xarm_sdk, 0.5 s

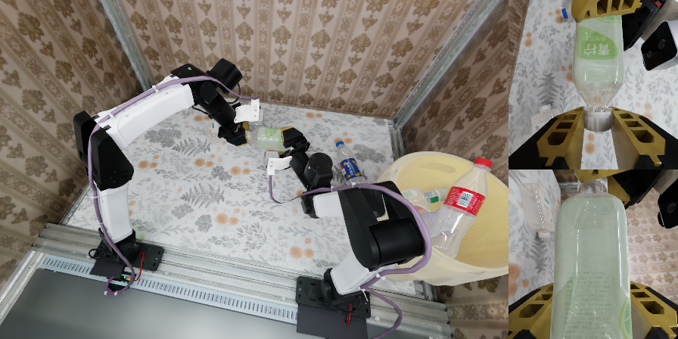R 389 -95 200, 79 61 6, -2 -8 100, 51. L 361 14 205, 11 -51 -85, -99 -14 -4, 30. Camera -92 -100 751, 53 10 -84, 19 -98 0
right.set_servo_cartesian([389.3, -94.9, 200.1, 86.4, -2.9, 127.5])
right.set_gripper_position(461)
left.set_servo_cartesian([361.4, 13.7, 205.4, -177.2, -31.2, -83.3])
left.set_gripper_position(273)

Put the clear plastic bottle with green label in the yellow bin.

right.set_servo_cartesian([389.6, -95.1, 200.7, 86.4, -2.9, 127.5])
right.set_gripper_position(93)
left.set_gripper_position(481)
